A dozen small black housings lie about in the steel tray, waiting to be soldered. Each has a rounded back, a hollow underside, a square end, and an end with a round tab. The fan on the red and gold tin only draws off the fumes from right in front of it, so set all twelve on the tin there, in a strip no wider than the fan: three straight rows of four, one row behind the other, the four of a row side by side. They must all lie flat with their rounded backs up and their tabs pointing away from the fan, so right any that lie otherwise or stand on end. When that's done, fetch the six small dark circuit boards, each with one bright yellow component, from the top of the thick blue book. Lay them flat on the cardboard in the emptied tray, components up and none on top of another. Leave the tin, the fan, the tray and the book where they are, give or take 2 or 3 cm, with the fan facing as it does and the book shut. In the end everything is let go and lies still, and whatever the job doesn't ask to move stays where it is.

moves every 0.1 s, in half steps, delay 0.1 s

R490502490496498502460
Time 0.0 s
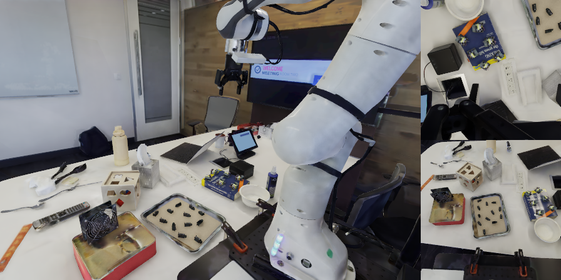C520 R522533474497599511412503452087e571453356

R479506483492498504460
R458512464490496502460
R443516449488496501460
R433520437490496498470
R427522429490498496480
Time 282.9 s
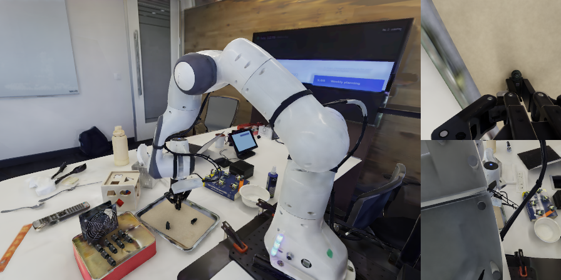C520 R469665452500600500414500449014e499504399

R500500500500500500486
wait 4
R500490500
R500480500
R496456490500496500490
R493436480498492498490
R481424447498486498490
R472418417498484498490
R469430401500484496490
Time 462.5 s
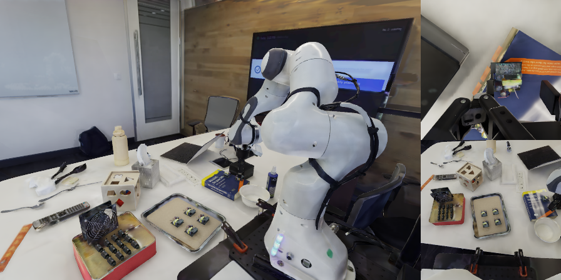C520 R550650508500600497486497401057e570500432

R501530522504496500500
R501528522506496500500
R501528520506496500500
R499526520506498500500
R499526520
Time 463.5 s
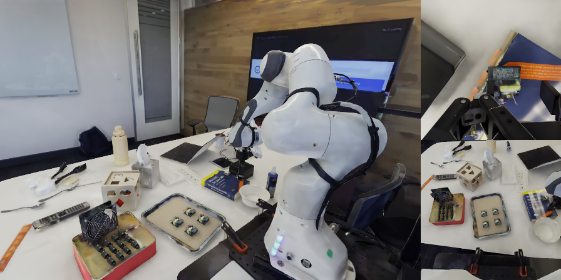C520 R550652508501600498487498401057e569502433

R499518518
R499514514
R498508510
R500502506
hold
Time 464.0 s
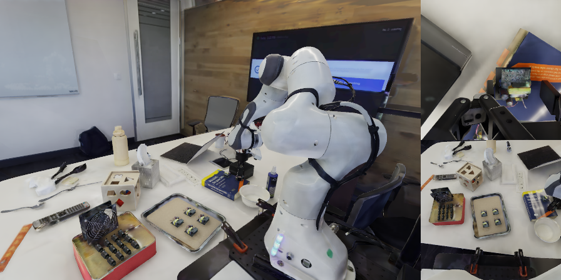C520 R550655511500600500487500401057e569504434

hold
R500496498
R500498496
R500498496
R500498496
R500498496
R500498496
R502498496
R502498496
R502498496
R502498496
R502498496
R502498496
R502498496
R500498496
R500498496
R500496496498498500460
R500496498498498500460
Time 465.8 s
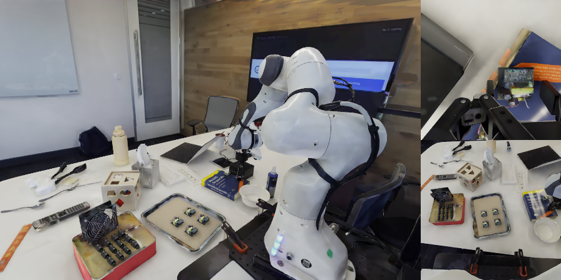C520 R550655511500600500487500401054e569505434

R500496498498498500460
R500496498500500500460
R500496498500500502466
R500498498500500502466
R500498500500500502466
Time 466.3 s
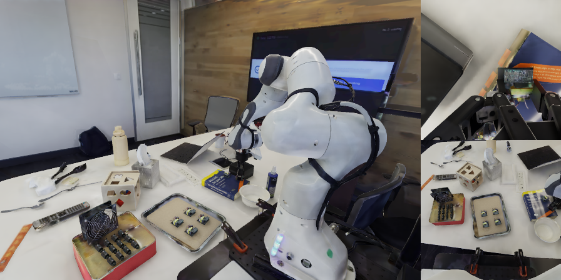C520 R550654510501600500488500401034e569504434

hold
hold
hold
R496500500
R494490500
R494480500
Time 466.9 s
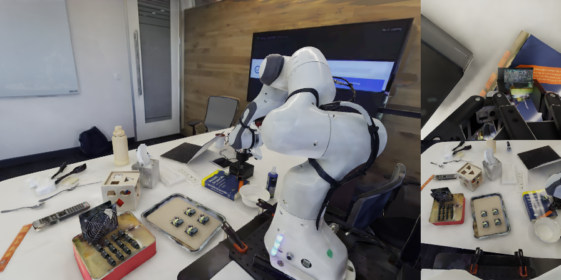C520 R550654511500600500488500401034e569503434

R490458494500502500490
R483442489500504500490
R461446470498510500490
R440458453498514500490
R429474443498518498490
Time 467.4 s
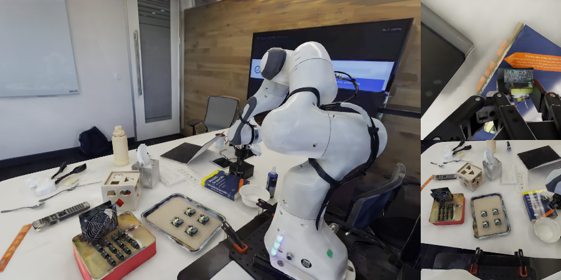C520 R546647509499600500487500401034e568498432

R421486440498518498490
R417492442500520498490
R419494446502520500490
R444496465504516498490
R448496466506516498490
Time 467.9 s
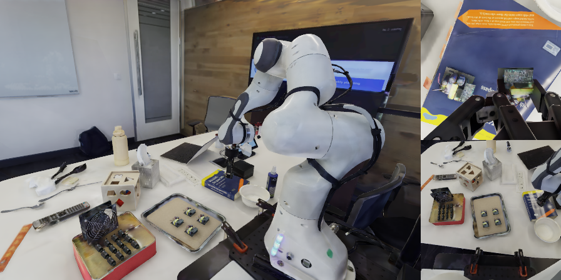C520 R530645497499600497480497402034e561493429

R446496467506518498490
R436498459506520498490
R449498470504516498490
R444498469504516498490
R442498469506518498490
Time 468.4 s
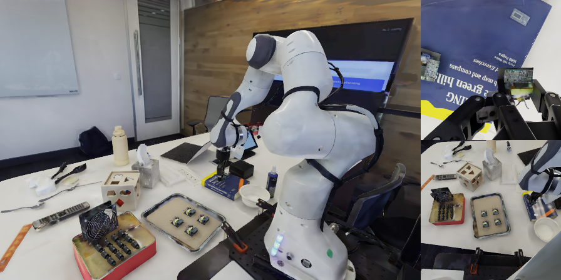C520 R519645489500600497474497403034e553491427

R434500463506520498490
R449500470506518498490
R444502469504518500490
R440502469506518500490
R434504465506520500490
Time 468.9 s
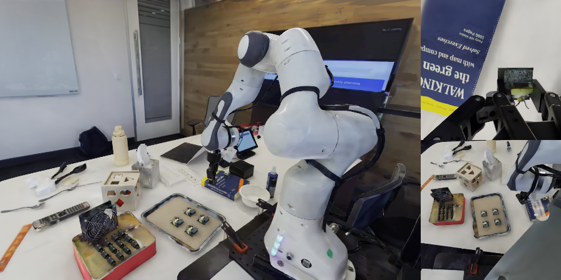C520 R508646481499600497467497405034e546489425

R449502474506516498490
R443504473506516498490
R439504471506518498490
R430506465506520500490
R447504474504516500490
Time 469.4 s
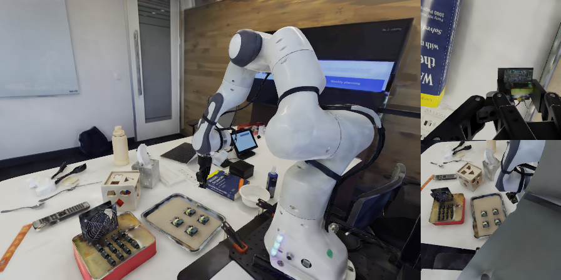C520 R496647472500600497461497408034e538489422

R443508473504516500490
R441510473506518500490
R432514469506520500490
R445514477506516500490
R439520475506516500490
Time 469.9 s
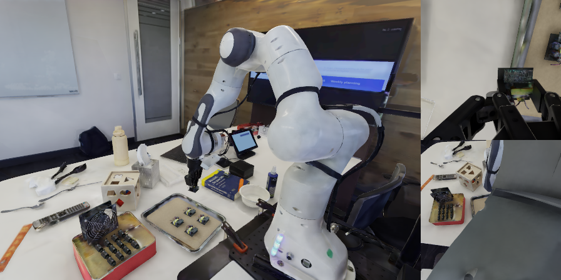C520 R484647464500600497455497411034e530489418

R437528475506518500490
R433532473504520500490
R431542473504520500490
R433546481506520500490
R440548493506520500490
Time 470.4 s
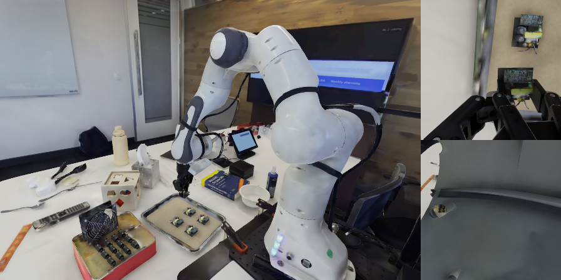C520 R474650455500600497449497414034e522491415

R456542506506516500490
R471546517506514502490
R481546525506512502490
R487548529506510502490
R487544527506510500490
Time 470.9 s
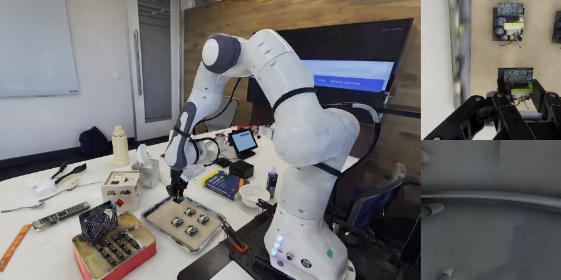C520 R470655452500600497445498417034e518495414

R483540525506508500490
R483538523506508502490
R481536523506506502490
R483536521506506502490
R485534523506506500490
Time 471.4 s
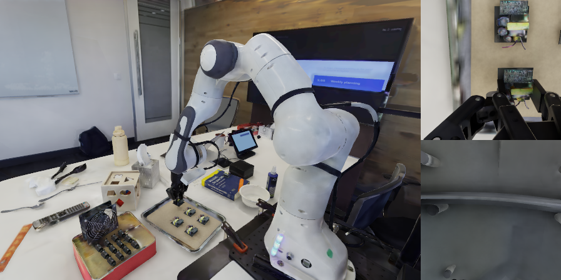C520 R470659453500600497444498417034e516498415

R485532523506506500490
R485530523506506500490
R485526521506506502490
R485522521506506502490
R487520521506506502490
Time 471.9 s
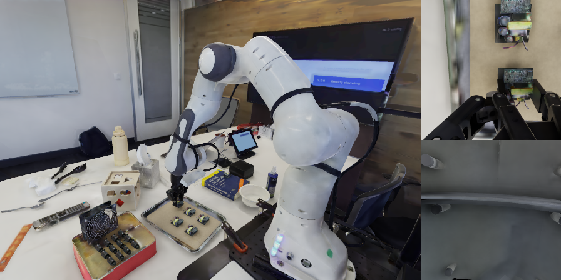C520 R470660453500600497444498417034e516500416

R487520521506506500490
R487518521506506500490
R489518517504506500490
R490514510
R494508506
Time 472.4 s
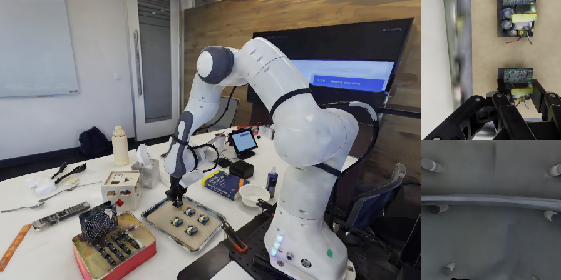C520 R468662455500600499442499418034e514502415

R498502504
hold
R502496500
R502496498
R504496498
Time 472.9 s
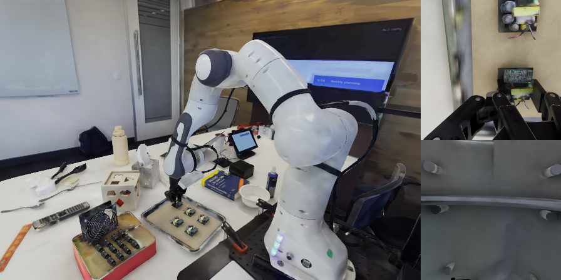C520 R468663456500600499442500419034e513503416

R504496498
R504496498
R502496498
R504496498
R504496498
R504496498
R504496498
R502496498
R502496498
R502496496
R502496496
R502496496
R502498496
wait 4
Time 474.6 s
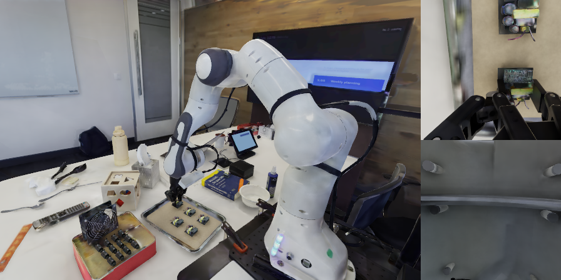C520 R468663455500600499442500419034e514503415

hold
R498500500500498500517
R498500500500498500517
R498500500500498500517
R498500500500498500510
hold
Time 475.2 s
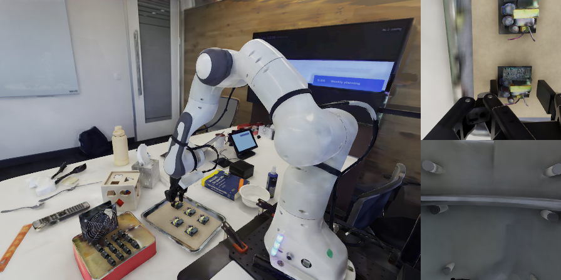C520 R468663455500600499442500419051e514503415

hold
hold
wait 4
R500490500
R500480500
R502456500500504500500
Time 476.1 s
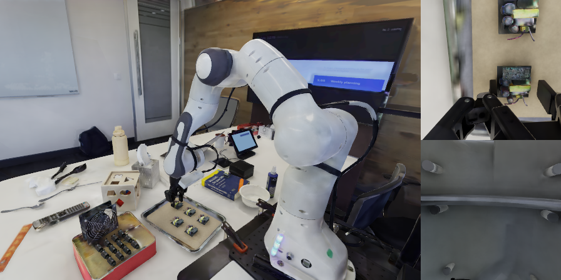C520 R468662456500600499442500418051e514501415

R504436500500506500500
R525426517500522500500
R544424532500538500500
R562436547500548500506
R573452555500550500506
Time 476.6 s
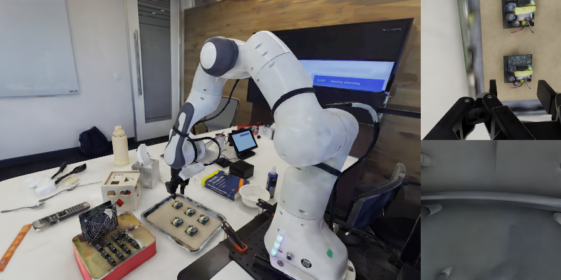C520 R471651460500600499433499425052e518495414

R568468549500544500505
R568478551500542500500
R567482553500544498500
R558486549500540498500
R559486553500542498500
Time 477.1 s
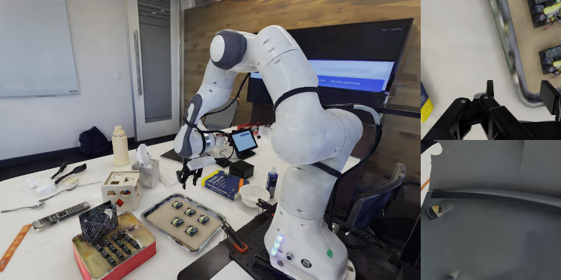C520 R484646471500600499418499443057e525490416

R559486559502544500500
R553488558502542500500
R557490563502542500500
R557492569500544498500
R551494564500542498500
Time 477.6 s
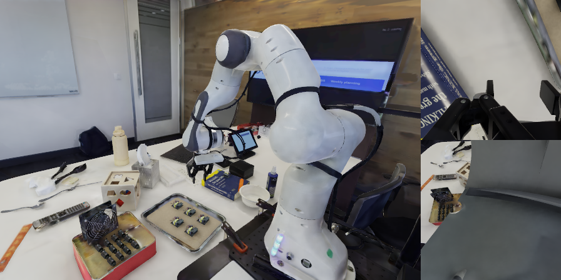C520 R495644480499600499407499464057e530489418

R553496570500542500500
R555500571502544500500
R551504568502540500500
R553508572502542498500
R556512575502544498500
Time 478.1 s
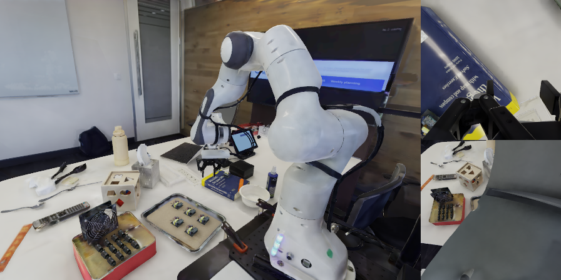C520 R507642491499600499401499485057e534490420

R549514570502542498500
R552518576502542500500
R556520579500544500500
R552520574500540500500
R556522579502542498500
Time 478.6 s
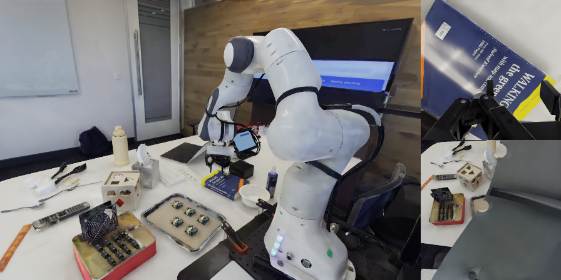C520 R518641501499600499400499509057e537492423

R554524578502542498500
R548526574502540498500
R541528566502540498500
R533528559502538498500
R527526553502534498500
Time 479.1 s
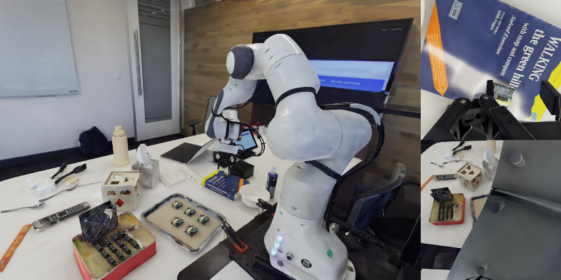C520 R527642511499600499405499530057e539496427

R520526547502530498500
R516522541502524498500
R514522535502524498500
R514522533502526498500
R514522533502528498500
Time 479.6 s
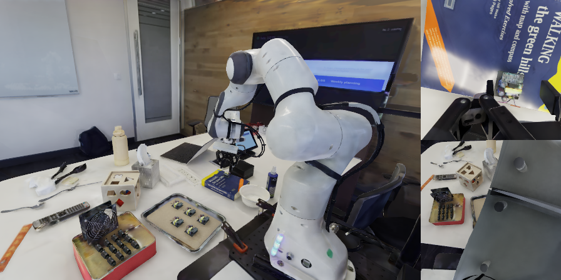C520 R531644515499600499409499542057e540500429

R516524533502528498500
R514522531502526498500
R509520528502520498500
R505518524502514498500
R503516520502510498500
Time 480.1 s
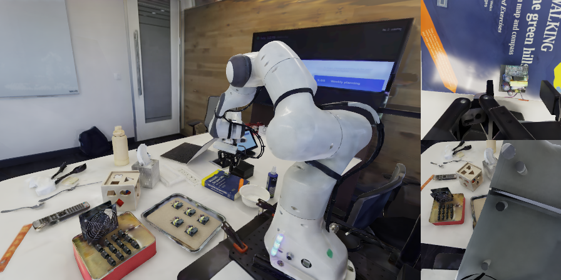C520 R533645517498600499414499552057e540502430

R501516518502508498500
R503516518502508498500
R503516518502508498500
R503514516502506498500
R500510510
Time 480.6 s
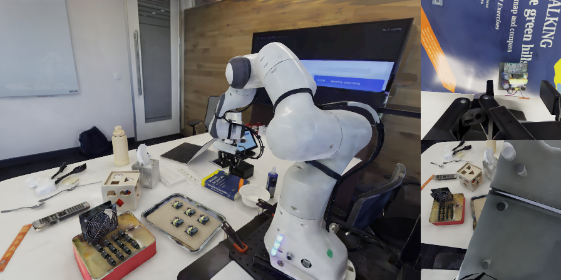C520 R533646519499600500416499554057e539503430

R498506506
hold
hold
R500496498
R502496498
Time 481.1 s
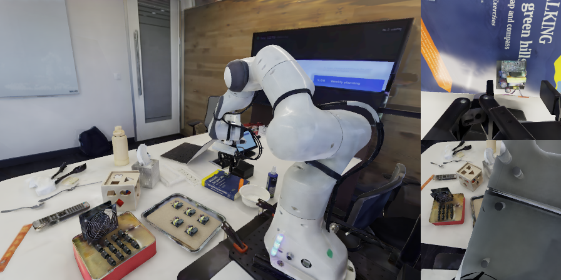C520 R533647520499600500416499555057e538505431

R502496496
R502498496
R500498496
R500498496
R500498496
R500498496
R500498496
R500498496
R500498496
R500498496
R500498496
R500498496
R500508500500504500500
R498518502500506500500
R498520504500508500500
R498526506
R498530506
R498532508
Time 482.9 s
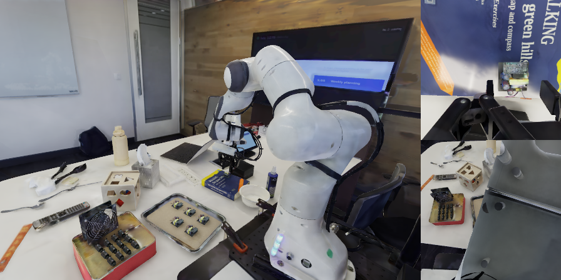C520 R533649519499600499418500557057e538506431

R497530512
R497528514
R495524516
R495524518
R495524518
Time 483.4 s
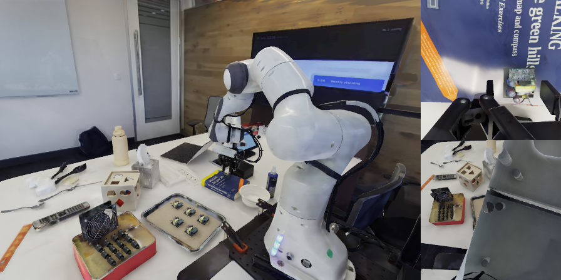C520 R534651517500600498418501557057e538507431

R493524518
R493522518
R493522520
R493520520
R493518522
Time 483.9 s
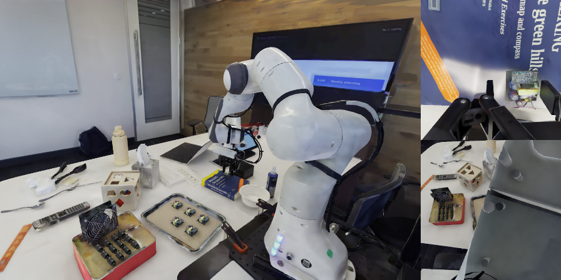C520 R534652516500600497418501558057e538508432

R493516522
R493516522
R493516522
R493516520
R495514514
R498508510
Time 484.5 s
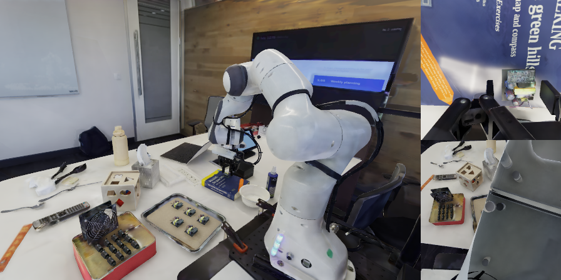C520 R533654518500600500418500558057e538509432

R500502506
hold
R500496500
R500496498
R500496496
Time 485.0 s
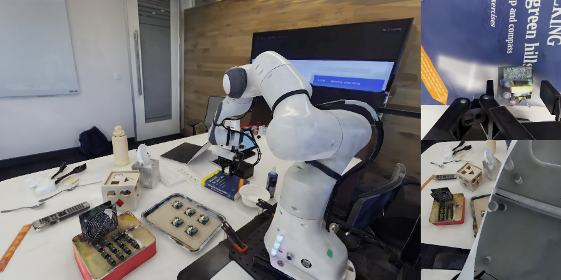C520 R533654520500600500419499558057e538511433

R500496494
R500496494
R500496494
R500496496
R502496496
R502496496
R502496496
R502496496
R502496496
R502496496
R502498494
R502498494
R502498494
R502498496
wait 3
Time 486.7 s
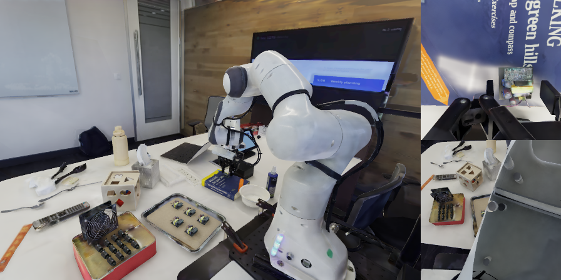C520 R533654519499600500419499558057e538510432

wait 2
R500502500500498500460
R500502500500498500460
R500502500500498500460
R500502500500498500460
R500502500500498500466
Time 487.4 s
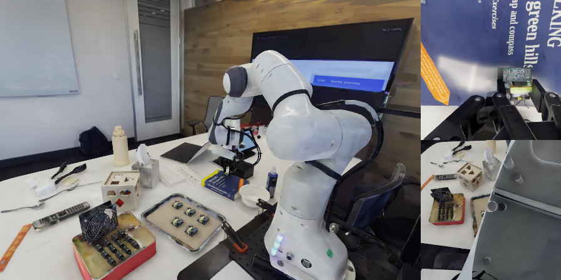C520 R533654519499600500419500558033e538510432

R500502500500498500466
R500502500500500500466
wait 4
R500490500
R500480500
R494460494
R487440487
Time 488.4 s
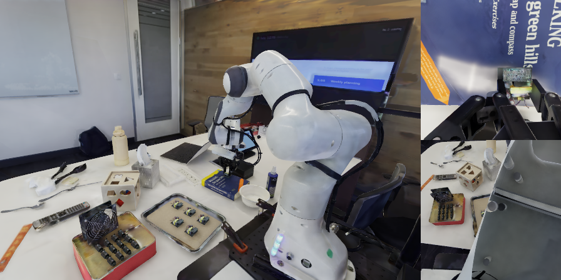C520 R533653519499600500418499558033e538508432

R466442464
R449450442
R441464429
R434476423
R434482425502504498490
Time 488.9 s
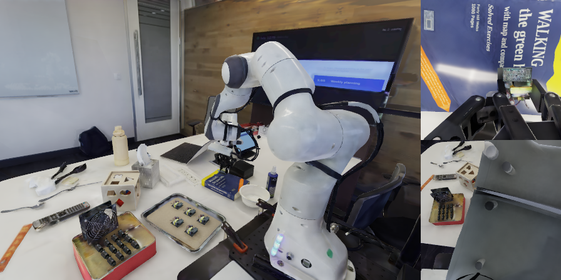C520 R524646511499600498417500556033e535501427

R436486427504506498490
R455488448506506498490
R456488450506508500490
R451488448506508500490
R443488443506508500490
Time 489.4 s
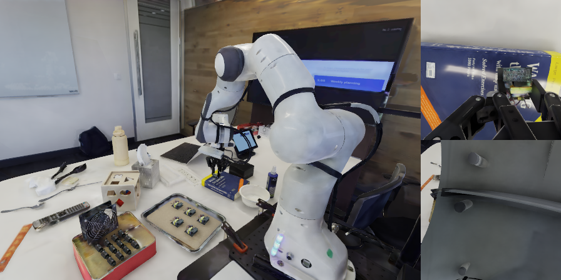C520 R514646499500600497417501555033e528496422

R454488456506508500490
R450488452506508502490
R448490450506508502490
R441490443506508502490
R452490456506508502490
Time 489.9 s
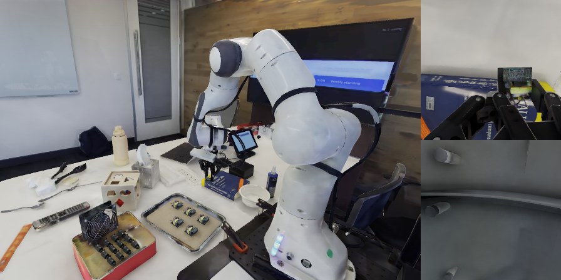C520 R504646488500600497417502555033e524493417

R448490454506508502490
R446492453506508502490
R439492445506508502490
R452492458506508502490
R450494454506508500490
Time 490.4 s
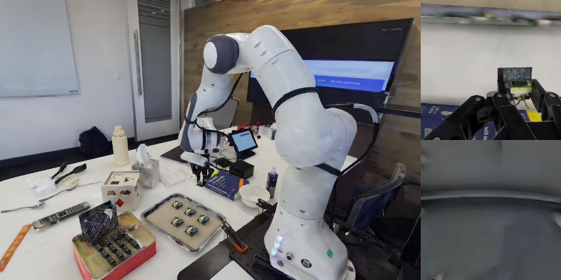C520 R493646477500600497416502555033e519491412

R448494452506508502490
R439496447506508502490
R452494460506508502490
R448496458506508502490
R446496457506508502490
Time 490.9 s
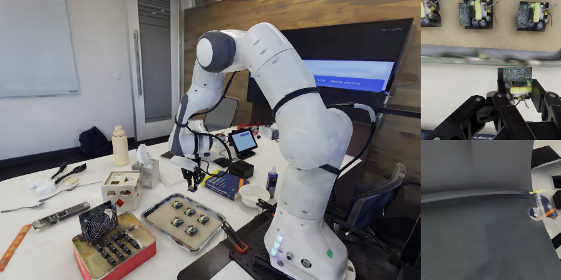C520 R484647466501600497416502555033e513490406

R440498449506508502490
R450496462506508502490
R446500459506508502490
R444502457506510502490
R438504451506510502490
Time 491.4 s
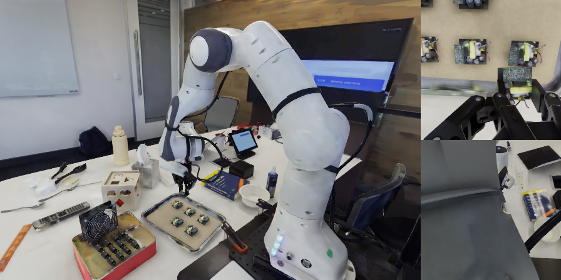C520 R474648456501600497416503555033e508490401

R450504462508508504490
R446510461508508504490
R446516459506508502490
R442520457506508502490
R440530457506508502490
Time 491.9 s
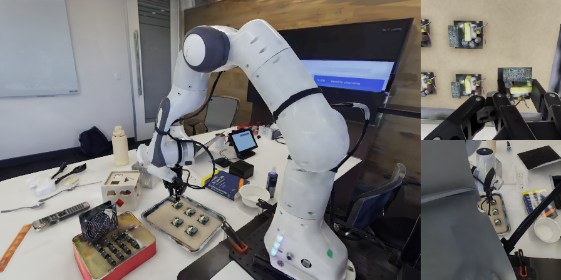C520 R465649445501600497417502555033e504491395

R440536465506508502490
R445538475508508504490
R458530496508508504490
R468534510506508504490
R477538517506508504490
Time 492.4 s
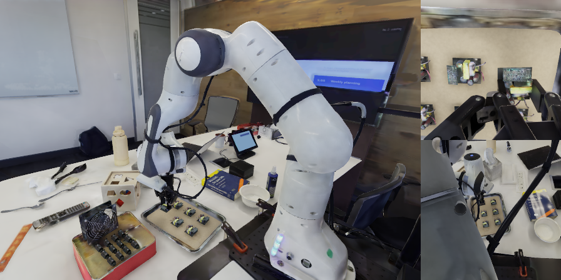C520 R458653436501600497416503555033e500494391

R479540521506508504490
R479534521506508504490
R479532521506508504490
R479530521506508504490
R479528521504508506490
